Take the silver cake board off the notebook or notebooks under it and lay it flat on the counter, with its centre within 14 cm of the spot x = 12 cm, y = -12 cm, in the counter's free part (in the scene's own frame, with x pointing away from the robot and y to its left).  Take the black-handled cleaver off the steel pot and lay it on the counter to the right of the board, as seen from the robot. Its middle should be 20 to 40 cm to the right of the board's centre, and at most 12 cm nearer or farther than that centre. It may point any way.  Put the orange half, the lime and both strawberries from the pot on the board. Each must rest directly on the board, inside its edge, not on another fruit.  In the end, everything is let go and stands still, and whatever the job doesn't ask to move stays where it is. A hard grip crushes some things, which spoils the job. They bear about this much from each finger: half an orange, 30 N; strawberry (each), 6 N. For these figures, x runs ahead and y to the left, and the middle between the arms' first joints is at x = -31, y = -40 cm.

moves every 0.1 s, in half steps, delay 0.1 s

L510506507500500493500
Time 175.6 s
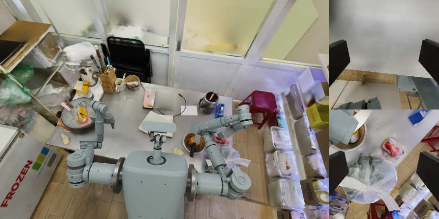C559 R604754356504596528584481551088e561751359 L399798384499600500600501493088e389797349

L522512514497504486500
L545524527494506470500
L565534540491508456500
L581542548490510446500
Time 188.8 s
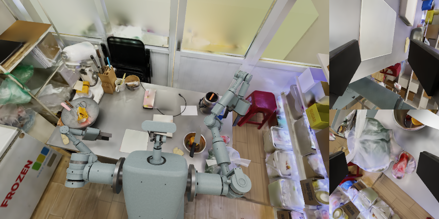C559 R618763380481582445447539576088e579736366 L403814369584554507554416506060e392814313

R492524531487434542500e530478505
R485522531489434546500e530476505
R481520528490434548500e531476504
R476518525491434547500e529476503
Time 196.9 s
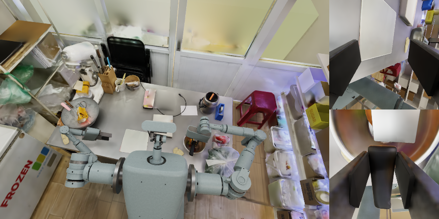C559 R562807355496599488594500465032e647742346 L403814369584554507554416506060e392814313

R433500492500514500500
R405500488500522500500
R384500484499526502500
R371500482499528502500
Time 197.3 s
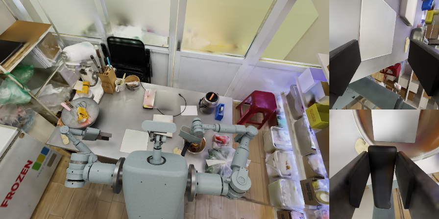C559 R543807352493599489587500450032e633743354 L403814369584554507554416506060e392814313

R371500482500528500500
R369498481500528500500
R371502482500528500500
R368504483500530500500
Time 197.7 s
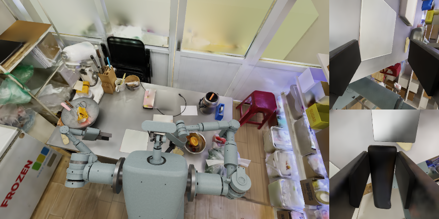C559 R515807349491599490573500431032e609744362 L403814369584554507554416506060e392814313

R388530482500526500500
R404554485500522500500
R444576487500510500500
R474592492
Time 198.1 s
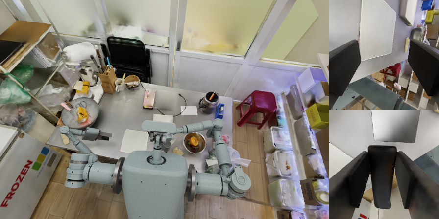C559 R495817346488599493561501421032e591746364 L403814369584554507554416506060e392814313

R493594496e493516496
R502588497e498502499
R506564502
R504542501
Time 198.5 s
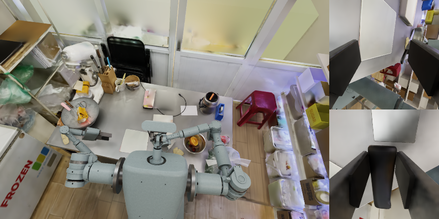C559 R495835346490599493561500421032e589750363 L403814369584554507554416506060e392814313

R500534500e493488503
R500532500e491480506
R503530502
R502526501
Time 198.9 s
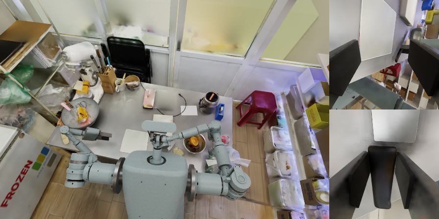C559 R495841346490599492561500421032e588750363 L403814369584554507554416506060e392814313

R501514498e493490503
Re495486504
R502500504
hold
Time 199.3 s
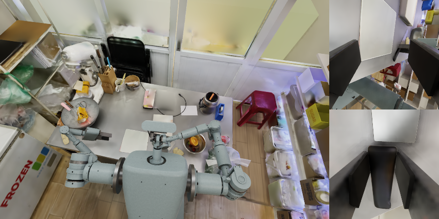C559 R495844346490599492561500421032e588749363 L403814369584554507554416506060e392814313

hold
R500500500500500500540
R500500500500500500540
R500500500500500500529
